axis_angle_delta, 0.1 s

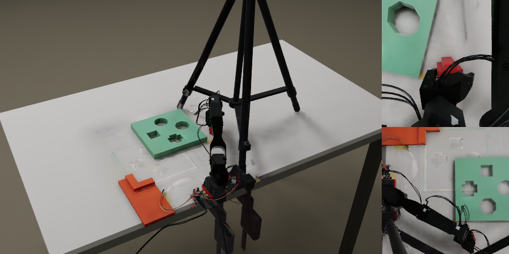R 190 -103 40, 17 -7 -98, 29 -95 12, 50. Camera -804 525 872, 71 -39 -59, -48 -88 0

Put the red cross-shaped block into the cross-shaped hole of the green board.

position: 0.0 0.0 0.0; gripper: 0.9
